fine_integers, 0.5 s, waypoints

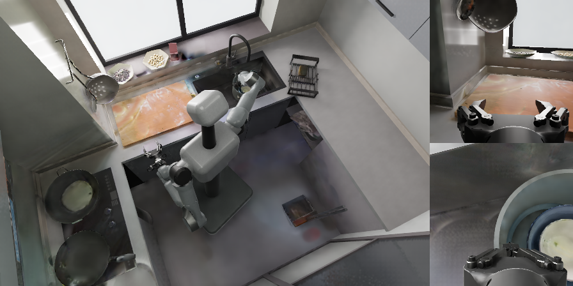R 442 -725 -74, 38 -13 -92, -53 -84 -10, 0. L 415 194 173, 95 -19 -24, -19 -98 3, 89. Camera -395 335 1776, 28 -27 -92, -69 -72 0
44172,-72531,-7384,29315,-8802,6410,0,41455,19356,17259,23590,-1996,18474,8940

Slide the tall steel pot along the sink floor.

48917,-61831,-7384,29519,-8835,6634,0,41456,19356,17259,23590,-1996,18474,8940
